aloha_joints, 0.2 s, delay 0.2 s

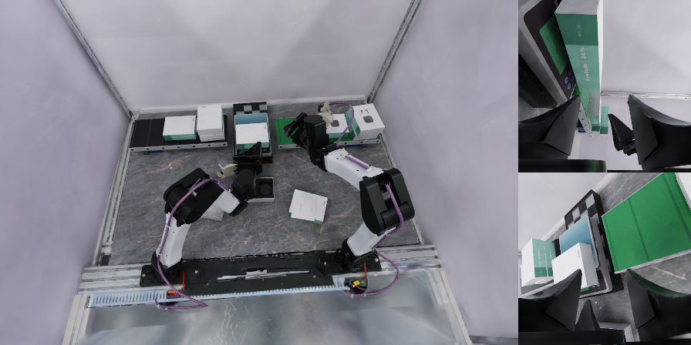R joints 19 93 59 8 10 48, 455 -151 169, 89 12 -43, -19 -76 -62, 59. L joints -48 123 50 72 -45 -93, 410 -14 124, 100 -6 -3, 3 4 100, 64. Camera -175 2 968, 50 -2 -87, -6 -100 -2
[-0.843, 2.142, 0.868, 1.252, -0.781, -1.620, 0.77, 0.325, 1.626, 1.023, 0.141, 0.178, 0.844, 0.70]

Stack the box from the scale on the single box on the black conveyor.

[-0.862, 2.213, 0.978, 1.187, -0.803, -1.609, 0.77, 0.207, 1.637, 1.233, -0.193, 0.076, 0.533, 0.71]
